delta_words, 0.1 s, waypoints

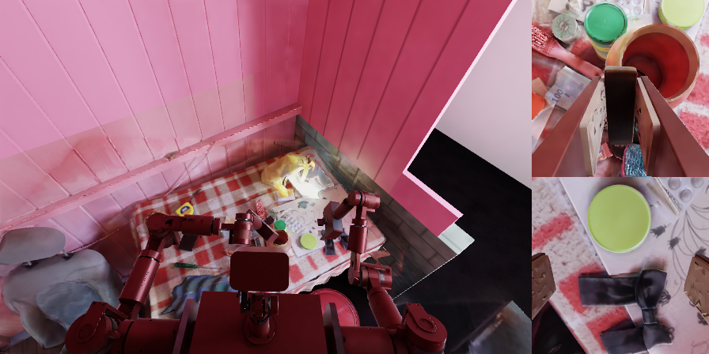R 263 1091 561, -24 97 2, 7 -1 100, 74. L 13 1031 531, 30 91 29, 69 1 -73, 15. Camera 1224, 0 78 63, 100 0 0

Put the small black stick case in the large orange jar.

R down 4 tipaway 0 open 1 L right 14 down 3 tipaway 0 close 15
